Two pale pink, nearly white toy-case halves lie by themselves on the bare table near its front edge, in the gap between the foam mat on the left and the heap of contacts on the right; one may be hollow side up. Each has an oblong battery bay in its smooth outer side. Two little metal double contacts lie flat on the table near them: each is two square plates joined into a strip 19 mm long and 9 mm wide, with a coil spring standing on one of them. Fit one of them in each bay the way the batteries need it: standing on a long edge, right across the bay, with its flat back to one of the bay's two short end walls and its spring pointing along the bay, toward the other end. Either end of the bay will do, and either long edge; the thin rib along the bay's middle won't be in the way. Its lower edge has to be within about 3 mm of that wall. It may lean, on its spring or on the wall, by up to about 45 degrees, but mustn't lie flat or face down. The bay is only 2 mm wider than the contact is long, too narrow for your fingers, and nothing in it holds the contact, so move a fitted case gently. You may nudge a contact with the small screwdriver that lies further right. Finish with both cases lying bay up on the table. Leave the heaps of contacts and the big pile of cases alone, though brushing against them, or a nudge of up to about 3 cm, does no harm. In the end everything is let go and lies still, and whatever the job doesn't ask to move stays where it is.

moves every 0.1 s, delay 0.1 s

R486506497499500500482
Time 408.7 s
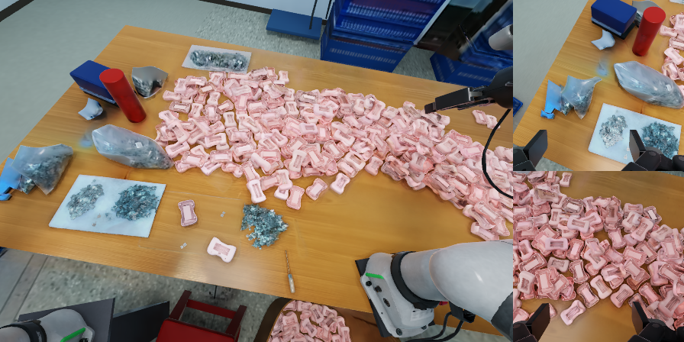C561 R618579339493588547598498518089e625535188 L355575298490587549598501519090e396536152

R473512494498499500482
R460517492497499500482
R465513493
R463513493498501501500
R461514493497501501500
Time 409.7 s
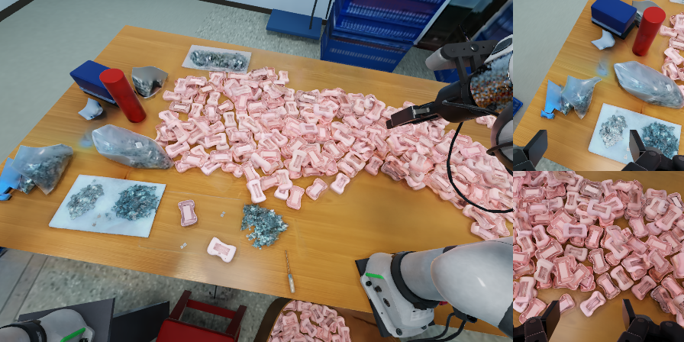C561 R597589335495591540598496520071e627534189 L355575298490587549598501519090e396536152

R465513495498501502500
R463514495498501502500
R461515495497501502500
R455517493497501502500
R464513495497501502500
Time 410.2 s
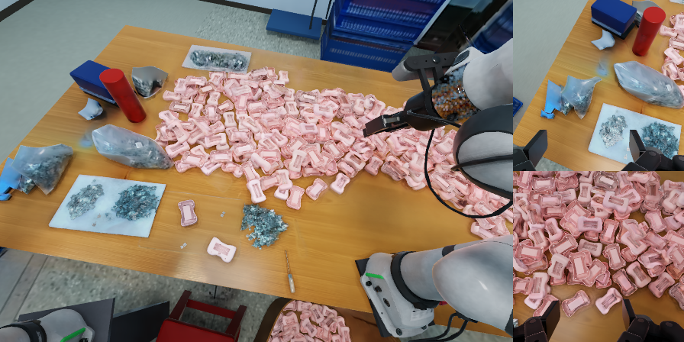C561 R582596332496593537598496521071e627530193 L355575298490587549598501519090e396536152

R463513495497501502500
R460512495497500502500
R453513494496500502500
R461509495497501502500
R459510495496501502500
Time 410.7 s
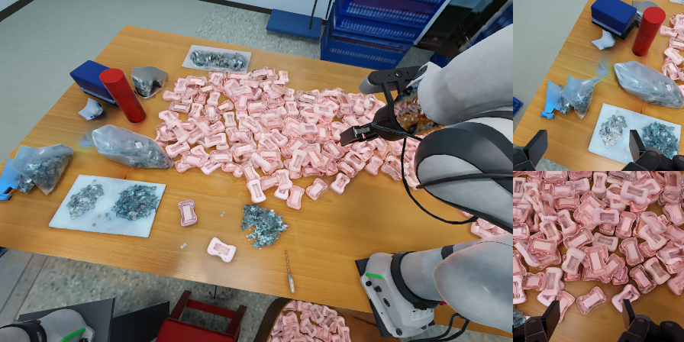C561 R572602329496594534597496522071e626526198 L355575298490587549598501519090e396536152

R457511495496501502500
R452513494496500502500
R460510496497501502500
R459511495496501502500
R456512494496501502500
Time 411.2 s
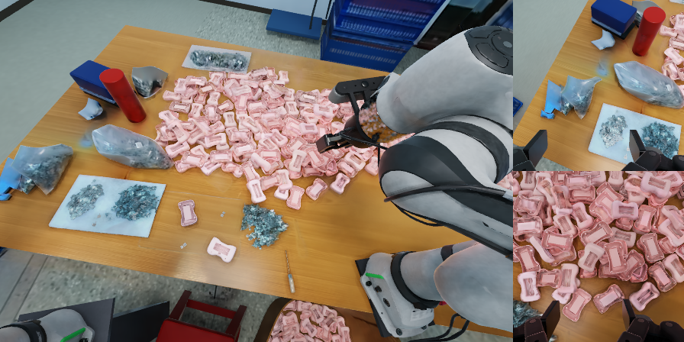C561 R559608327497595532597496523071e623520205 L355575298490587549598501519090e396536152

R451514493495501502500
R459510494496501502500
R458512495495501502500
R457512495495501502500
R452515494495501502500
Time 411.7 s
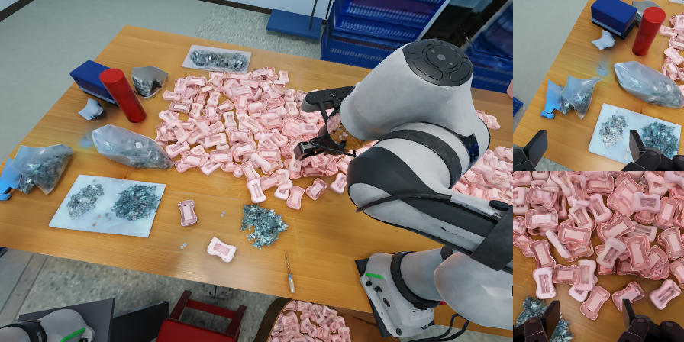C561 R545614323497596527597496525071e618515214 L355575298490587549598501519090e396536152

R462511497496501502500
R461512499496501501500
R460512500496502501500
R455514499497502500500
R465510501
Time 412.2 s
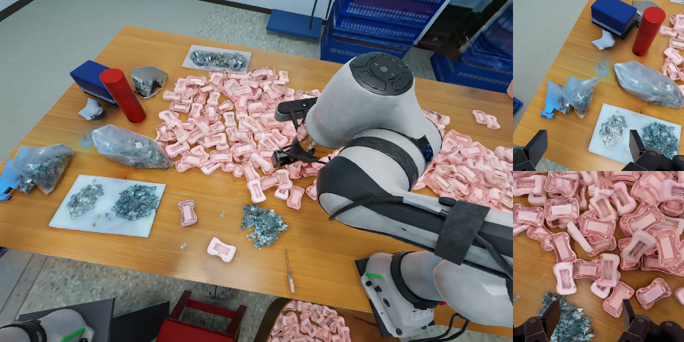C561 R532620320496597523597498525071e613512223 L355575298490587549598501519090e396536152

R463512501497501500500
R461512501497501500500
R456515500497501500500
R463511501497501501500
R461512500496501501500
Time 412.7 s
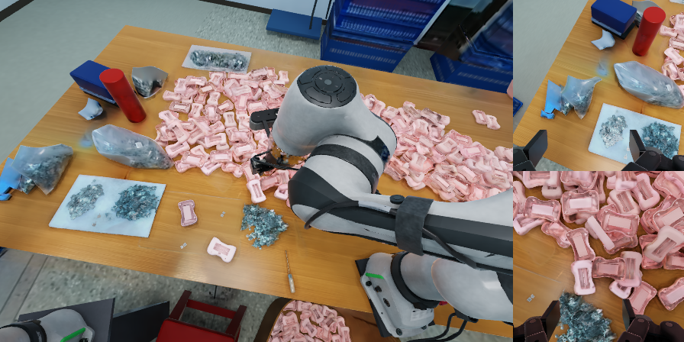C561 R520626317497598520597497526071e606510236 L355575298490587549598501519090e396536152

R459513501496501501500
R454515499496501500500
R461512499496501501500
R459513498495501502500
R458514499495501501500
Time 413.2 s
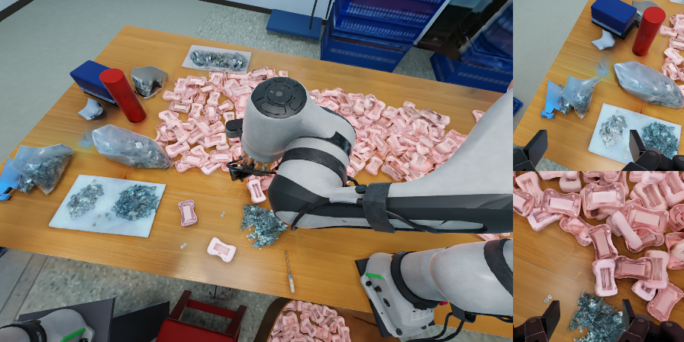C561 R506632315498599517596498527071e601510256 L355575298490587549598501519090e396536152

R454517497495501500500
R463513496495501500500
R460515494494501500500
R460516495495501500500
R455518495496501499500
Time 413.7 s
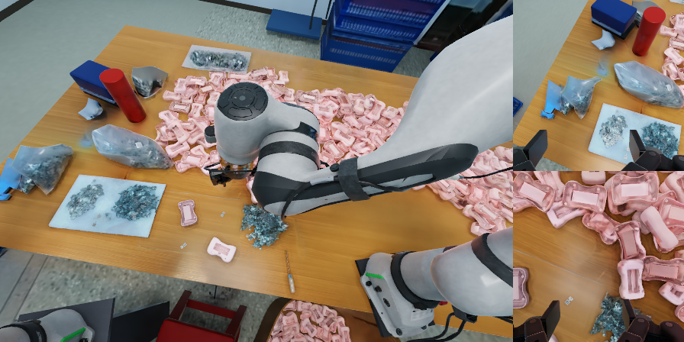C561 R495638313497599512596500528071e598515275 L355575298490587549598501519090e396536152

R464514496497501499500
R463516496497501499500
R461517497498501498500
R456518497498501498500
R464514498
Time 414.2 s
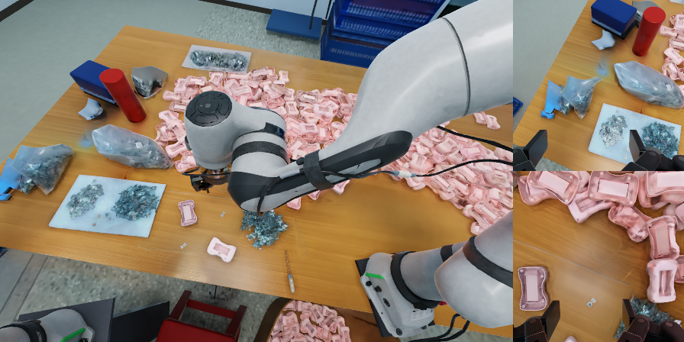C561 R482644310497600507596500529071e590523286 L355575298490587549598501519090e396536152

R462516498498501499500
R461518499498501499500
R457521499498501499500
R465516499
R466517499
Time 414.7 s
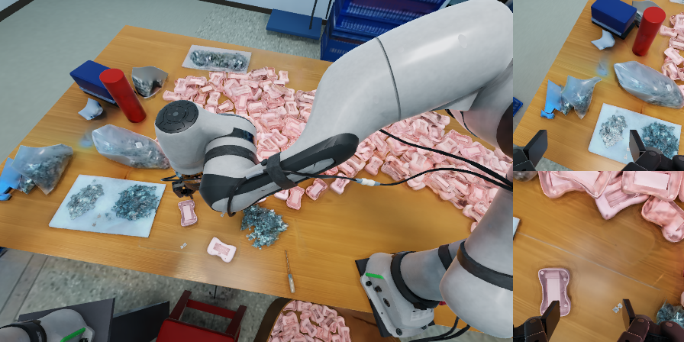C561 R468652307498600502595501530071e579534293 L355575298490587549598501519090e396536152

R469516500499502498500
R470514501
R474511502
R477510502
R481508503501501499500
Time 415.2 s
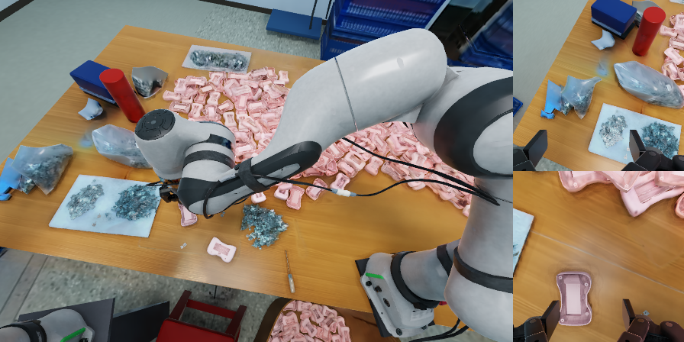C561 R460658306499600500595501530071e571542295 L355575298490587549598501519090e396536152

R484507503
R486506503
R488504503
R489505503501501499500
R490505504
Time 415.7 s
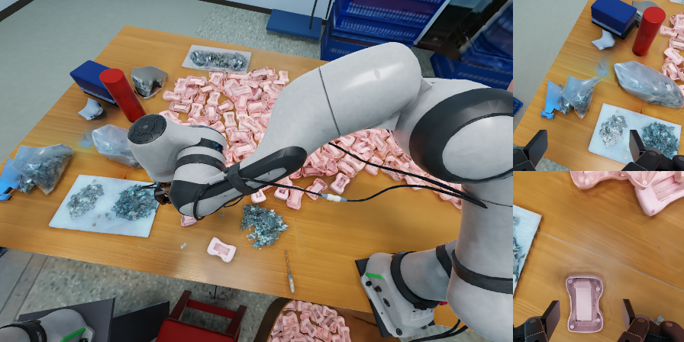C561 R456661305499600499595501530071e568547295 L355575298490587549598501519090e396536152

R490506504
R492504504
R493502504
R495500504
R495498505
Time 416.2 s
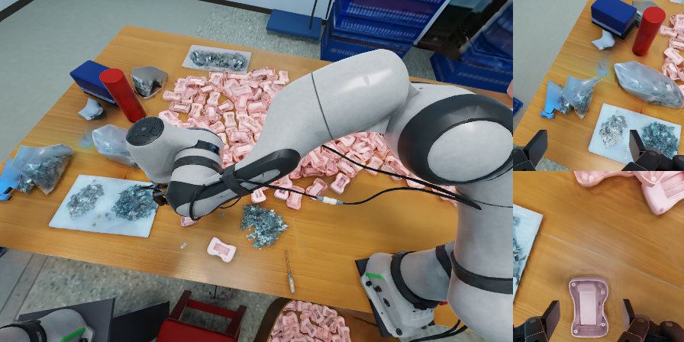C561 R455663305499600498596501530071e566549295 L355575298490587549598501519090e396536152

R496498505
R496498505
R496498503
R497499501
hold
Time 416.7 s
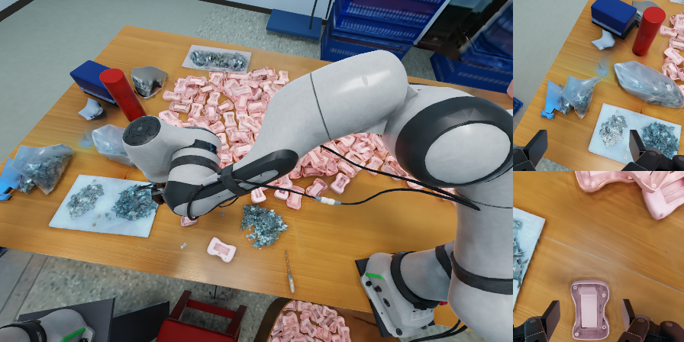C561 R454662306500600500595500530071e565549295 L355575298490587549598501519090e396536152

hold
hold
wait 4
R500507500
R500514500
R500519500
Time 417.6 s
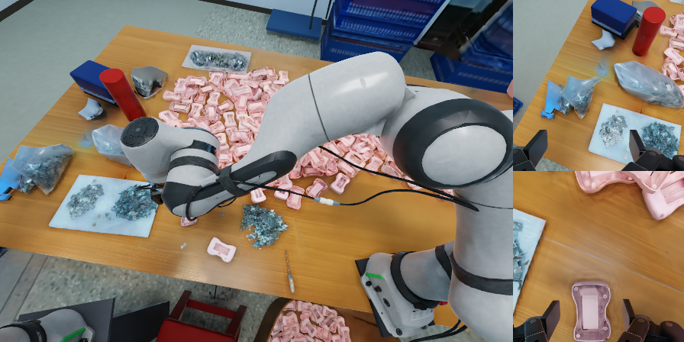C561 R454663306500600500596500529071e565550295 L355575298490587549598501519090e396536152

R498521499
R496519499499499501500
R495515499
R494512500
R494510500
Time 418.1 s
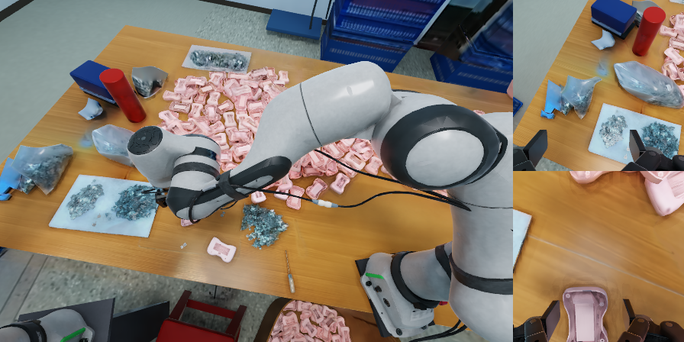C561 R455670306502600499596498529071e563553295 L355575298490587549598501519090e396536152

R495509500
R495508500
R495508500
R495506500
R495504500
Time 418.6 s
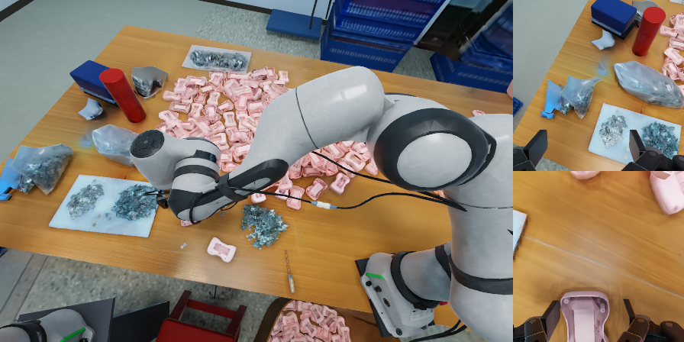C561 R455673306502600499596498529071e562555296 L355575298490587549598501519090e396536152

R495502500
R495501500
R497501500
R498501500
hold
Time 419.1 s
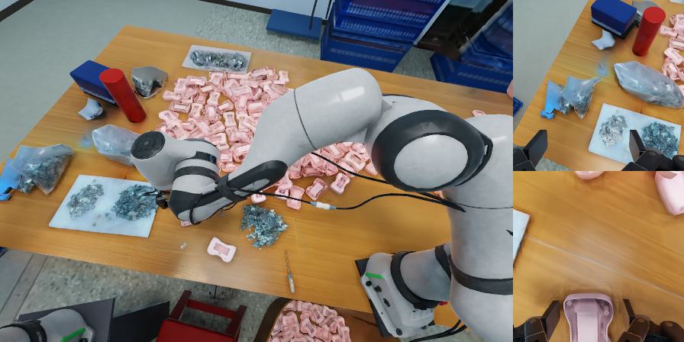C561 R454674306501600499596500529071e562555295 L355575298490587549598501519090e396536152

hold
hold
hold
R500500500500499500460
R500500500500499500460
R500500500500499500460
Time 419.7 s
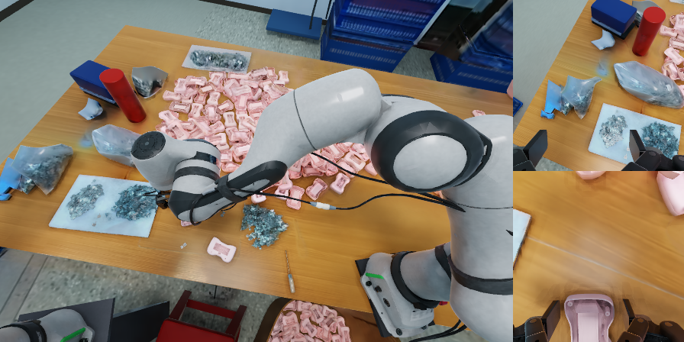C561 R453674306500600499595500530063e562556295 L355575298490587549598501519090e396536152

R501500500500500500460
R501500500500500500460
R501500500500500500460
R501500500500500500460
hold
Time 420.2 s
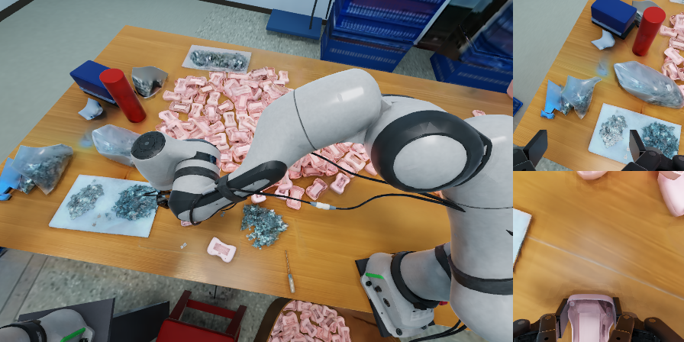C561 R453674306500600499595500530050e562556295 L355575298490587549598501519090e396536152

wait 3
R500496500 L514507501495502496500
R500491500 L527515502490504492500
R499489500 L533517503488504491500
R500480500 L539517506486505489500
R500471499 L543516508484505488500
R501469498 L539512508485504489500
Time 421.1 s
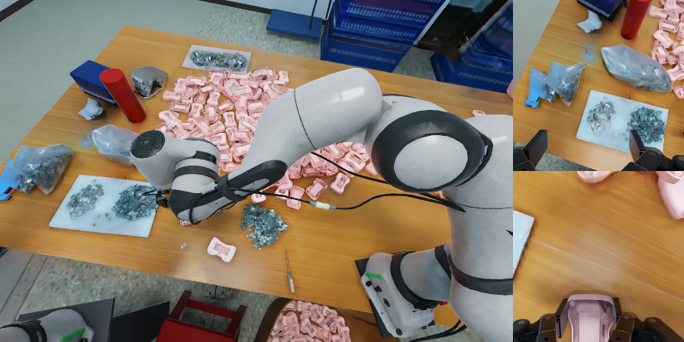C561 R453672307499600500595501530050e562555295 L364582298500592539599495514090e393532155

R504468497502499499490 L540513508484504489500
R507470495503498499490 L542514508483504488500
R509475494504498498490 L539512507484504489500
R513477492507496498490 L541513507484504488500
R515477492511495498490 L543514507483504488500
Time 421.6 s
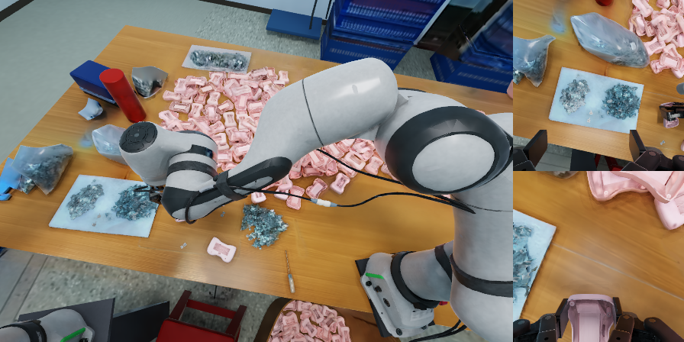C561 R450663307497600504594501533050e563550292 L379590299515597519598483509090e386522167

R516479494512495498490 L539512506484503489500
R517478494516494499490 L540513507483504489500
R517478495519494500490 L542514507483504488500
R517480496518495500490 L538511506484504489500
R518479494518495500490 L539513507484504488500
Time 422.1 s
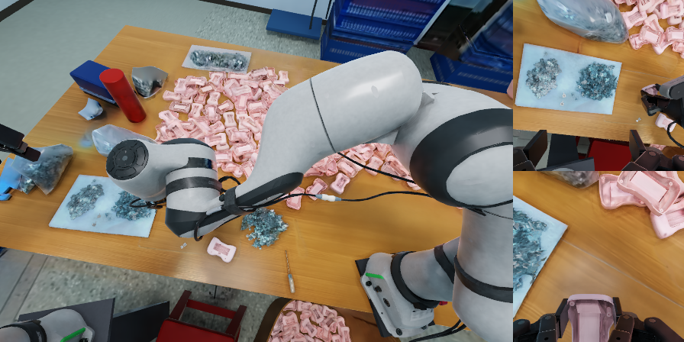C561 R451657304496598521590494543050e564543287 L394597299528596499596472507090e382514181

R519478495519494501490 L541513507483504487500
R518479497517495501490 L537511506485504488500
R519479496518495502490 L539513507484505488500
R519478496519494502490 L541514507484506487500
R518480496518495502490 L537511507485506488500
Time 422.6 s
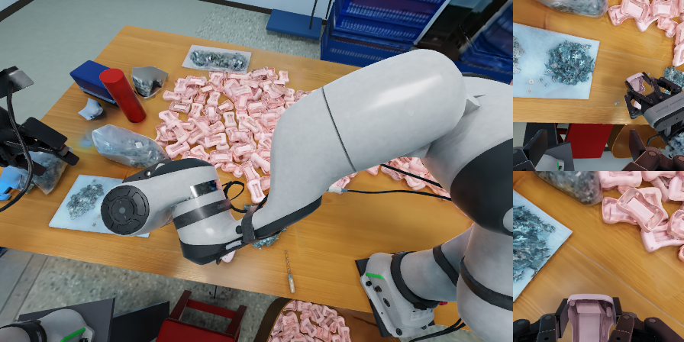C561 R453652302492591541585485551050e565536279 L408604300540589480592461510090e381509198

R519480494518494502490 L538513507485507487500
R519478494519494502490 L540514507484507487500
R519480495517495502490 L536512507486506488500
R520479495518495502490 L538513508485506487500
R521477496520494502490 L541514508484507486500
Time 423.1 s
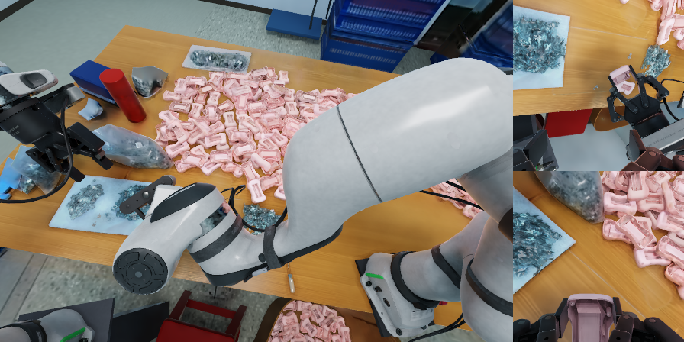C561 R455647299485580558579475556050e567531271 L421611300549578461587452512090e383508218

R520478497518495502490 L536511508486506487500
R521478496519495502490 L538514508485507487500
R521476496519495503490 L541515508484507487500
R520478497518495503490 L538512507486506488500
R520478496518494503490 L540514508486506488500
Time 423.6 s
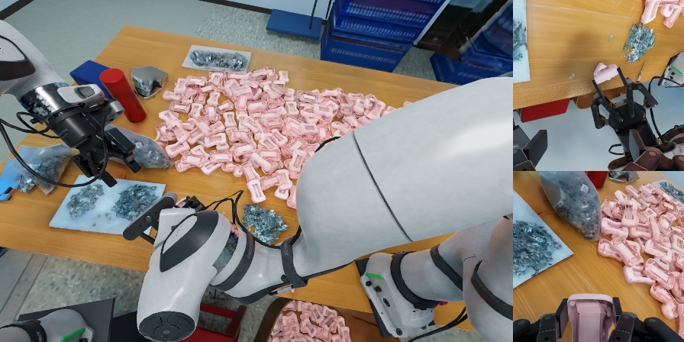C561 R458642296477565572573463557050e568528265 L435618300556561444580443517090e387512238

R520477495519494503490 L542515507485506487500
R519478496517495504490 L538512507486506487500
R519477495518494504490 L540514507485506487500
R519476495519493504490 L542515507485506486500
R519478496517494504490 L538513507486506487500
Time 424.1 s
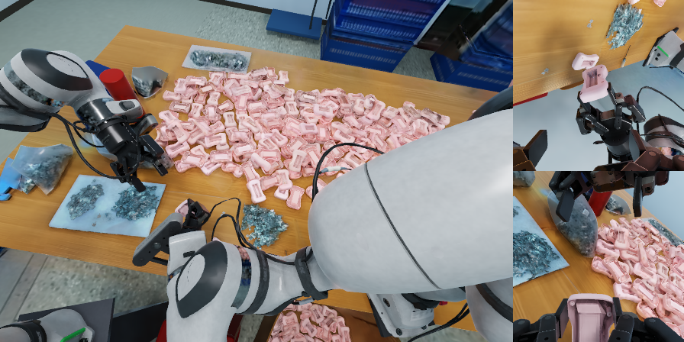C561 R460638293469550581568452556050e569526260 L447623300559544432574437523090e392520255

R520478495518493504490 L539514506486506487500
R519476494519492504490 L541514505485506486500
R518477495517493504490 L537512505486505487500
R519477494517493504490 L535511504487505487500
R518477494517493504490 L531509504489504488500
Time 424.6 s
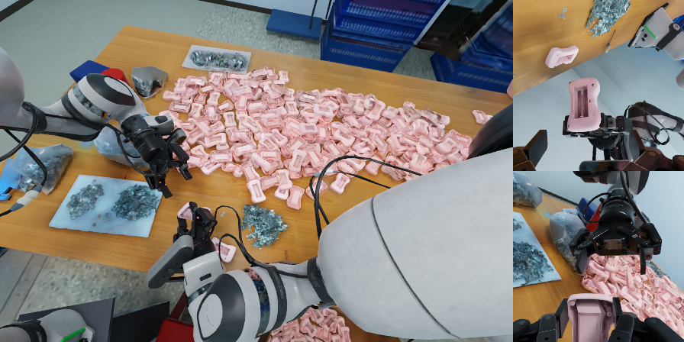C561 R463633289459531586563441551050e570525256 L461630299558523422568433531090e397533270

R517478495516493504490 L527506505490504489500
R516482497512495504490 L519502505493503492500
R515483498510495504490 L516500504494502493500
R513482498510495504490 L514498504495501494500
R513482498509495504490 L514497502495501494500
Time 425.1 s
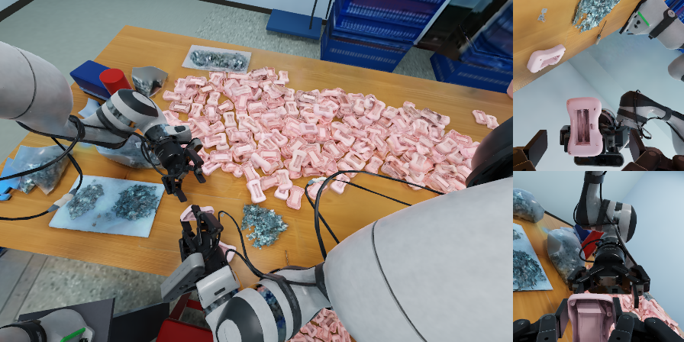C561 R466629287452516586559433545050e570525253 L469635299556509418563431535090e401544279

R513483498509496504490 L513497502495501494500
R513484498508496504490 L513497501495501495500
R513484498508496504490 L512497500495501495500
R513486498507496504490 L511496500496500496500
R512486499506496504490 L508496501497500496500
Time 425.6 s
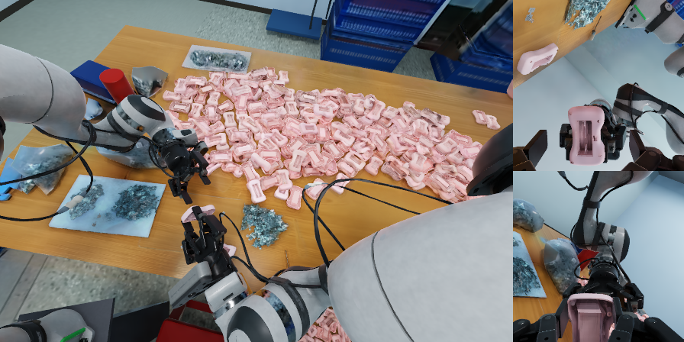C561 R467627285447507585557429541050e569525252 L473635298555503416561430537090e402548281

R512487499506497504490 L506495502498500497500
R511488500504498504490 L505494503498500497500
R510489501503498504490 L504494503498500497500
R508491501502499503490 L504494503
R508491502501499503490 L504494503
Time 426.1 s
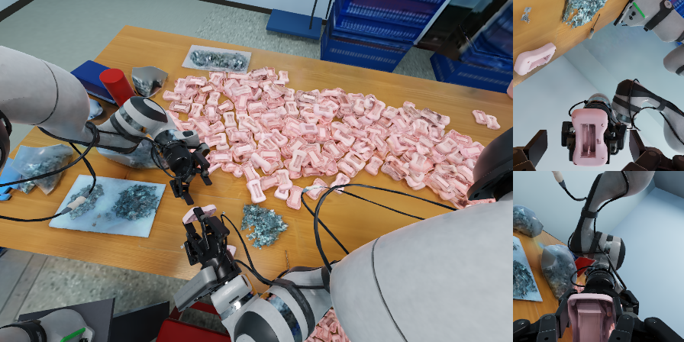C561 R468626284445503584557428539050e569525251 L473635298555502416560430538090e402549282

R508491502501499503490 L504496503
R508491502501499503490 L503498502
R508492502 L501499501
R506493501
R504495500
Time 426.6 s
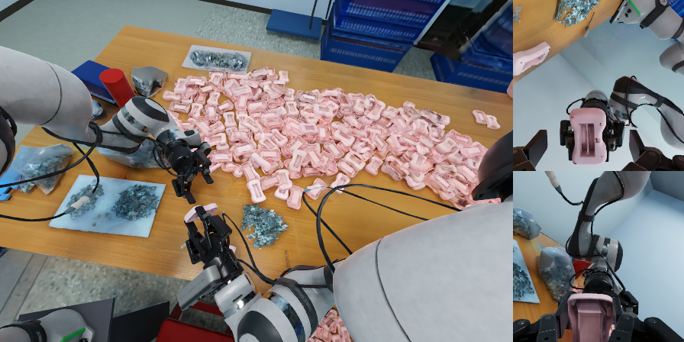C561 R469625285445501583558428539050e570524251 L474634298555500416559429539090e402551283

R501497500
hold
hold
R498502500
R498502500
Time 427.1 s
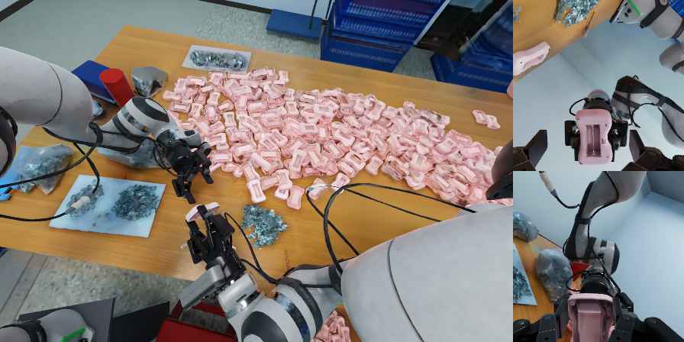C561 R470623285444500583558429539050e572523251 L474634298555499416559429539090e402551283

R498502500
R498502500
R498502500
R498502500
R498502500
R498502500
R498502500
R498502500
R499502500
R499502500 L505499493
R499502500 L509499486
R499502500 L513499481
R499501500 L514500478
L512502480
L510502481502499502500
L508502483503499502500
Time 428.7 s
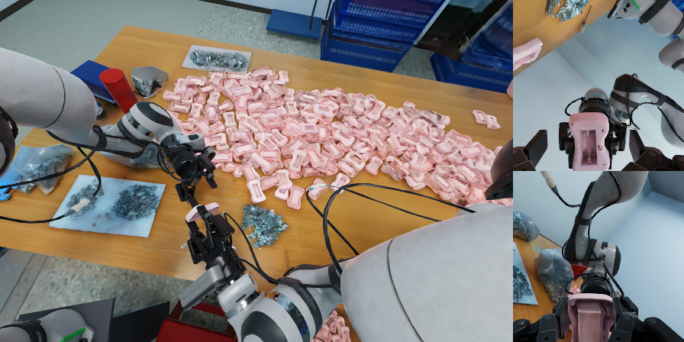C561 R470623284444500583558429539050e572523251 L478634294554497416558429540090e403550282

L508501484503498502500
L506501486503498502500
L506502486503499502500
L506502486503499502500
L506503488503499501500
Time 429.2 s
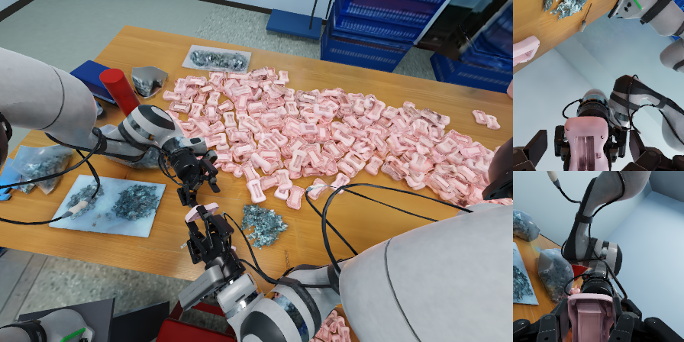C561 R470623284444500583558429539050e571523251 L480633291554497416559430540090e403548281

L505503489503499501500
L504503490503499501500
L503503491504499501500
L503502492504499501500
L503502493504499501460
